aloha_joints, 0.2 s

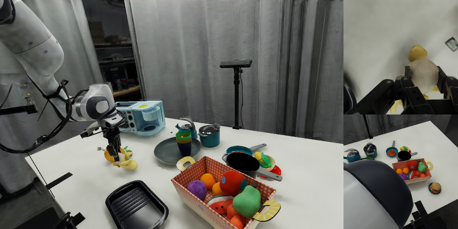R joints 23 22 3 -129 -2 150 71, 478 237 80, -3 0 -100, 69 72 -2, 38. Camera 175 -469 486, 67 67 -32, 66 -74 -15
[0.398, 0.378, 0.053, -2.254, -0.040, 2.615, 1.243, 0.44]

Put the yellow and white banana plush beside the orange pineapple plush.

[0.402, 0.383, 0.047, -2.260, -0.046, 2.645, 1.256, 0.75]
